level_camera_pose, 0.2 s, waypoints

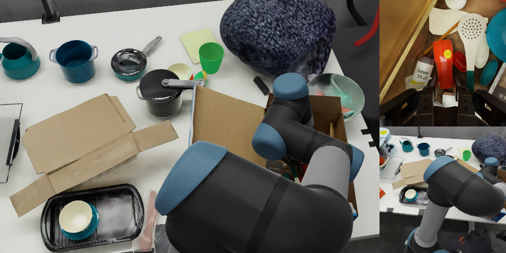R 311 1013 533, 31 93 -19, -94 27 -23, 25. Camera 1052, 0 84 54, 100 0 0
R578753383531593481406527477025

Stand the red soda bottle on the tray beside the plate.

R578755383531593480406526477025
